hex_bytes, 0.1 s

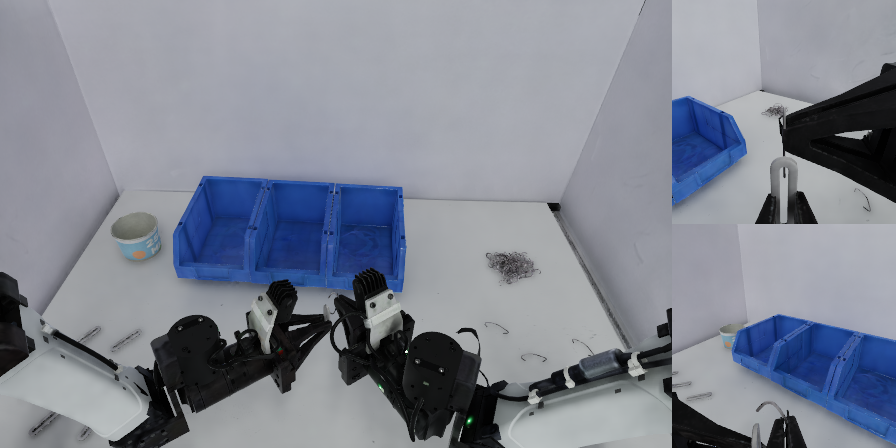R 17 487 398, -54 2 84, 84 -1 54, 3. L -15 521 393, 83 3 55, 55 0 -83, 12. Camera 706, 1 65 76, 100 -2 0

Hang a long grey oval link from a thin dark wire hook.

800800800800800800FC67FE80480B800800800E9F
